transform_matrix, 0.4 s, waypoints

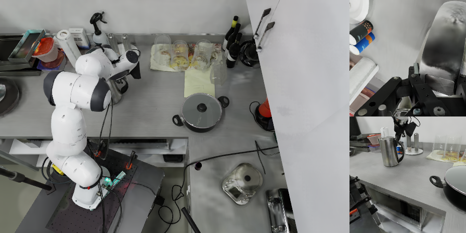R 579 163 183, 9 53 -84, -80 -46 -38, 38. Camera -99 -479 1332, 43 16 -89, 35 -94 0
matrix: 0.587 -0.805 0.092 0.579 -0.714 -0.460 0.527 0.163 -0.382 -0.375 -0.845 0.183; gripper: 0.038

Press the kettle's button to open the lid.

matrix: 0.577 -0.811 0.096 0.578 -0.722 -0.452 0.524 0.163 -0.381 -0.371 -0.847 0.180; gripper: 0.065
